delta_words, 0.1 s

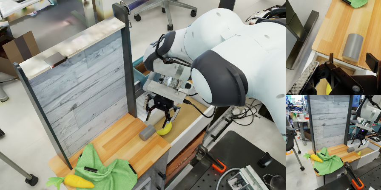R 51 847 577, -31 83 -47, -90 -10 42, 65. Camera 910, 0 76 65, 100 0 0

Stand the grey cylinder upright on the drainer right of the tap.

R left 7 down 2 away 9 tipnear 8 cw 13 tipleft 1 close 1
